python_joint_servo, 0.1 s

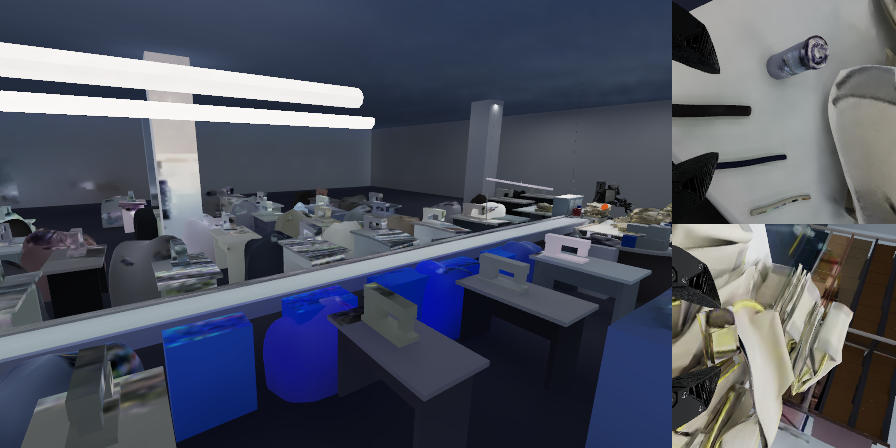R joints -12 -37 46 -132 -13 27 -5, 436 67 281, 70 70 -15, 71 -63 32, 59. L joints 66 22 43 -125 20 24 -39, 173 455 72, 58 -21 -78, -34 -94 0, 78. Camera 5517 -7418 1355, -95 23 -21, 23 97 0
right.servo_j([-0.215, -0.642, 0.802, -2.300, -0.232, 0.473, -0.086])
right.gripper.move(0.059)
left.servo_j([1.160, 0.386, 0.748, -2.184, 0.346, 0.411, -0.673])
left.gripper.move(0.078)

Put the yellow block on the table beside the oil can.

right.servo_j([-0.263, -0.633, 0.892, -2.305, -0.085, 0.480, 0.106])
right.gripper.move(0.019)
